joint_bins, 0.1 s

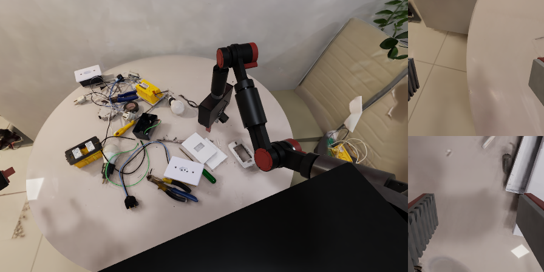R joints 145 -103 -80 -66 -16 116 143, 524 -232 71, 6 3 -100, -55 83 -1, 48. L joints -91 -81 96 -132 -3 83 -11, 541 448 131, 76 -1 -65, -1 -100 1, 70. Torso joints 554. Base. Head -22 55. Camera 104 -25 658, 53 -22 -82, -38 -93 0

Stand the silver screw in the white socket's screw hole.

127 128 128 129 128 127 134 169 128 128 128 128 128 128 128 255 128 128 128 128 128 128
